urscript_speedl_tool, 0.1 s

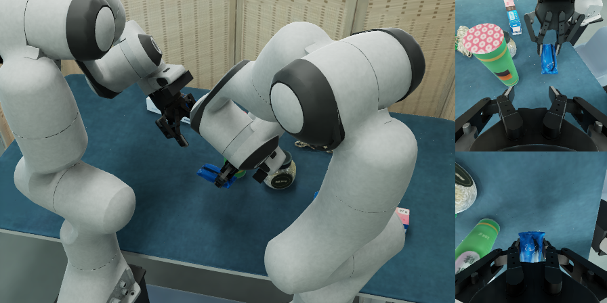R -9 922 875, -36 91 22, -52 -1 -85, 36. L -97 879 990, 50 80 -32, -52 -1 -85, 64. Camera 1041, 0 69 72, 100 0 0

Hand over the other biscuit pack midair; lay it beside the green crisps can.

speedl(in_tool([0.000, 0.000, 0.000, 0.00, 0.00, 0.00]), a=5) # right
rq_move(148) # right
speedl(in_tool([0.117, 0.130, 0.056, -0.04, 0.14, 0.01]), a=5) # left
rq_move(62) # left
